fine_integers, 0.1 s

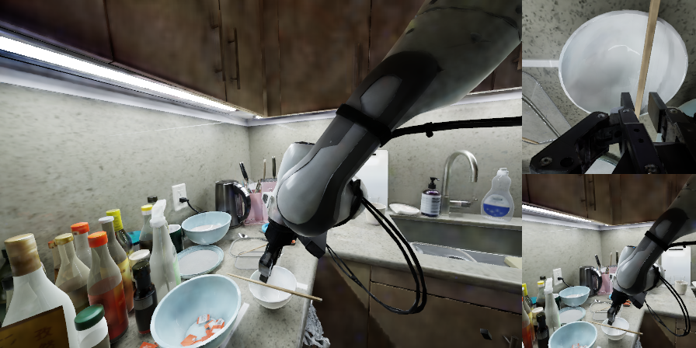R 595 156 246, 27 16 -95, -49 87 0, 22. Camera 261 405 571, 79 -59 -15, -60 -80 -5
59518,15557,24609,-7230,27366,1201,2158

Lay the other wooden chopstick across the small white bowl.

63038,12408,27114,-8660,27745,925,2124
